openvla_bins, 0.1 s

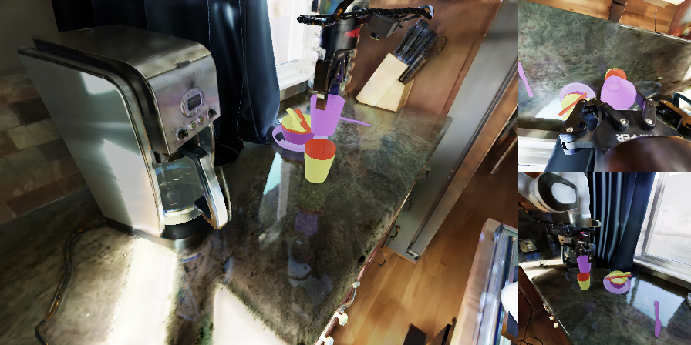R 157 -162 579, -1 81 58, -54 48 -69, 76. Camera 426, 0 -80 -60

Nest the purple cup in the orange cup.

127 130 128 128 128 128 106
